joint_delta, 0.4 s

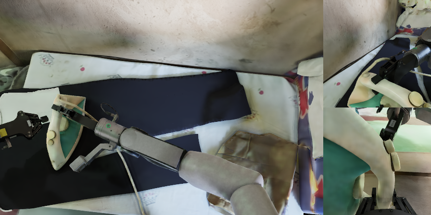R joints 50 -11 -98 -50 -34 -1 -22, 396 369 110, 32 95 -3, 0 3 100, 27. L joints 80 105 -13 -68 -101 -53 -63, 366 411 93, 53 -77 -35, -82 -57 0, 0. Camera 171 29 948, 30 3 -95, 11 -99 0

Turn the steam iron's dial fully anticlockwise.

R499501501497499500508473 L512523499483508493537500
